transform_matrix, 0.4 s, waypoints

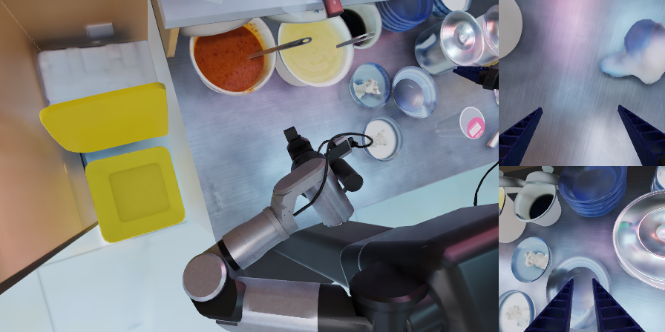R 385 -409 169, 57 33 -75, 20 -94 -26, 28. L 273 102 78, 30 -37 -88, -94 -27 -20, 103. Camera 278 495 887, -1 -30 -96, -25 -92 29
right matrix: 0.796 0.202 0.571 0.385 0.001 -0.943 0.332 -0.409 0.605 -0.264 -0.751 0.169; gripper: 0.028
left matrix: 0.164 -0.940 0.298 0.273 -0.887 -0.273 -0.372 0.102 0.431 -0.203 -0.879 0.078; gripper: 0.103

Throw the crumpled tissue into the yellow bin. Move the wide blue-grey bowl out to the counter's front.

right matrix: 0.847 0.170 0.504 0.368 -0.038 -0.926 0.377 -0.431 0.530 -0.338 -0.777 0.134; gripper: 0.027
left matrix: -0.052 -0.995 0.091 0.238 -0.939 0.018 -0.344 0.049 0.340 -0.103 -0.935 0.068
